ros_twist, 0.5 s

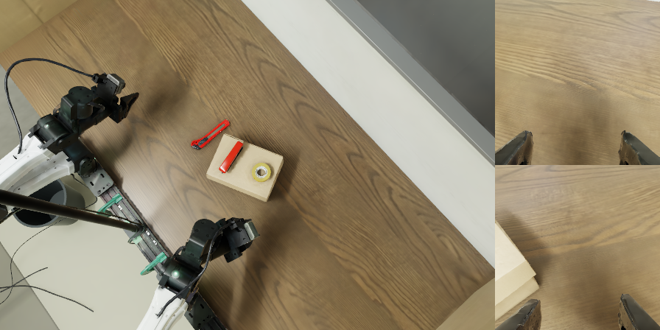R 264 -235 201, 82 -19 -54, -22 -98 0, 41. L 246 293 193, 86 18 -47, 21 -98 0, 44. Camera 215 -277 1225, 15 17 -97, 77 -64 0

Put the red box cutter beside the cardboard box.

right_twist: {linear: {x: -0.021, y: -0.070, z: -0.002}, angular: {x: -0.01, y: -0.11, z: -0.03}}
right_gripper: {position: 0.041}
left_twist: {linear: {x: 0.000, y: 0.000, z: 0.000}, angular: {x: 0.00, y: 0.00, z: 0.00}}
left_gripper: {position: 0.044}
